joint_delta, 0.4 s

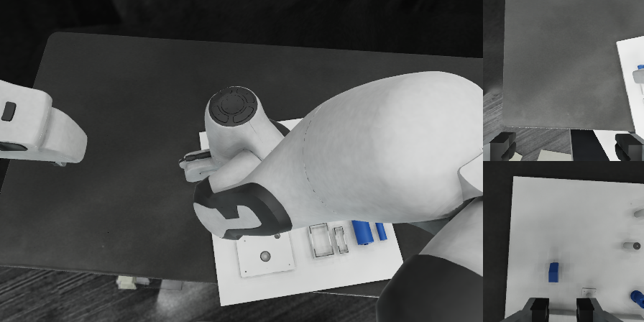R joints 32 25 4 -134 -5 159 73, 406 60 63, 0 0 -100, 24 -97 0, 21. L joints 6 -37 9 -156 7 121 57, 329 344 325, 1 1 -100, -4 -100 -1, 78. Camera 150 41 807, 35 1 -94, 3 -100 0

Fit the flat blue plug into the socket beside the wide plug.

R503522498526498495503502
